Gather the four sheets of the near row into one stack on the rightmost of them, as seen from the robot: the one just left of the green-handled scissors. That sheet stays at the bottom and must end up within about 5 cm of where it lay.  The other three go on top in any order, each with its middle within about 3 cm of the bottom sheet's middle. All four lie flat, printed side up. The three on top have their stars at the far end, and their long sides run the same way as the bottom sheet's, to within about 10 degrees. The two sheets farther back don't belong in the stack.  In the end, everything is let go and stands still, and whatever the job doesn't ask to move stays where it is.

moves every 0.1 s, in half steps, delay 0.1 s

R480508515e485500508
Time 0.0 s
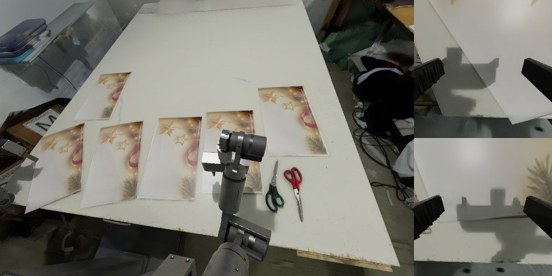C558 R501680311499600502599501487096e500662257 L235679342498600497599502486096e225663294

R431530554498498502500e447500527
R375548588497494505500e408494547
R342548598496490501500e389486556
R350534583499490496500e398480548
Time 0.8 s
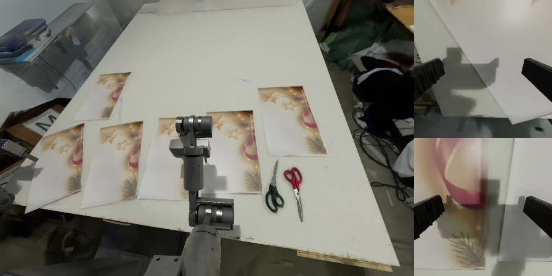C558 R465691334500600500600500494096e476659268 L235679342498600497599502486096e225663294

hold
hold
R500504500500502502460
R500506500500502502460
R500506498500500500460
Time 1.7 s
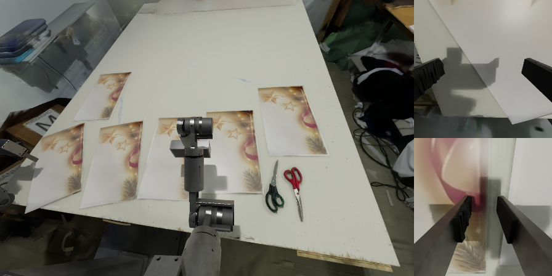C558 R465693334499600500600501493030e476660267 L235679342498600497599502486096e225663294

R500516500
R500514500
R500510500
R500506500500500500472
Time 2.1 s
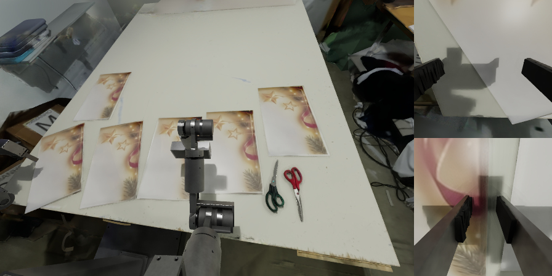C558 R465696334499600501600501493029e476661266 L235679342498600497599502486096e225663294

R498502498500500500472
R498500500500500500493
R500500500500500500493
R500500500500500500493
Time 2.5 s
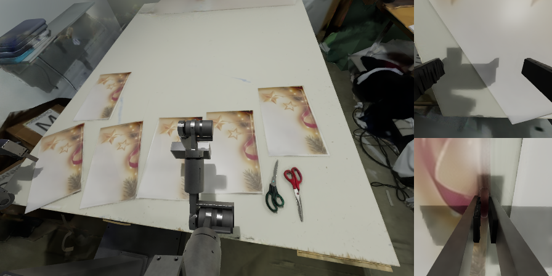C558 R465697334499600500600501493008e476661266 L235679342498600497599502486096e225663294

R500474500
R500450500
R519438504
R535434505
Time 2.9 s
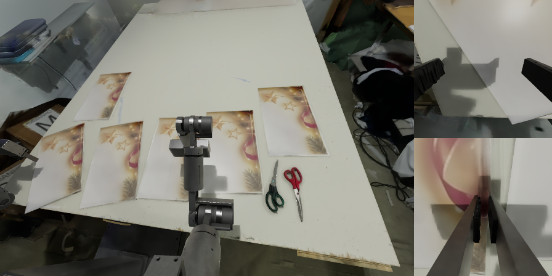C558 R465691334499600500600501493008e476659268 L235679342498600497599502486096e225663294

R523462505
R506492503
hold
hold
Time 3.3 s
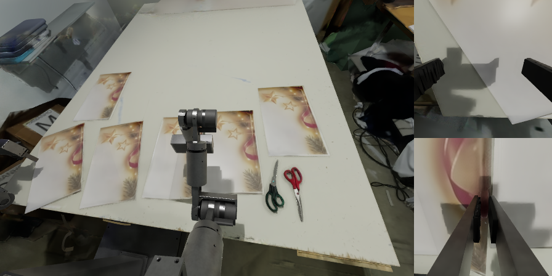C558 R469683334499600500600501493008e479656273 L235679342498600497599502486096e225663294

R529506508e518498502
R610522525498498498493e563492505
R705534535496498499493e614482507
R762530527e643470499
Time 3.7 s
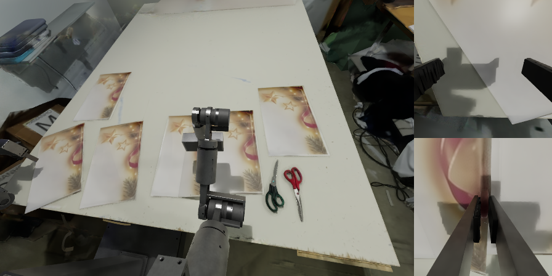C558 R486686338500600499600500495008e488655273 L235679342498600497599502486096e225663294

R770518508e644462490
R735506490502502500493e625460483
R646498488e577474485
R557496490e529488494
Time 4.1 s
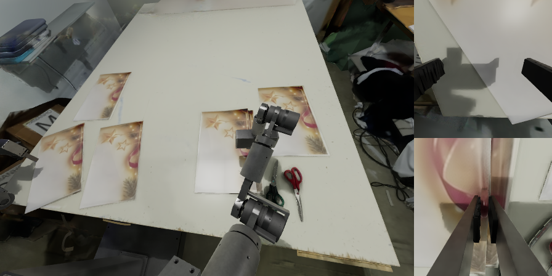C558 R537690340500600500600500495008e514648271 L235679342498600497599502486096e225663294

R508498497
R500500500
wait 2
R500512500
R500524500
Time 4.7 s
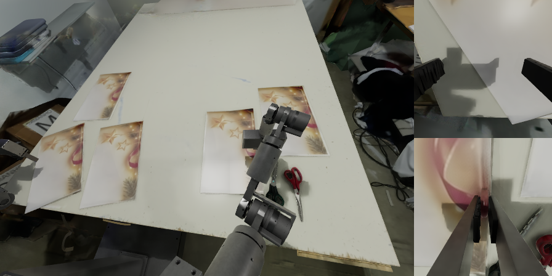C558 R541690339500600500600500495008e518647271 L235679342498600497599502486096e225663294

R500522500
R500510500500500500520
R500502500500500500520
R500500500500500500506
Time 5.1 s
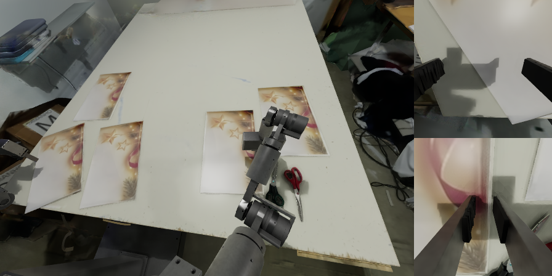C558 R542693339500600500600500495024e517648270 L235679342498600497599502486096e225663294

hold
hold
hold
R494470501
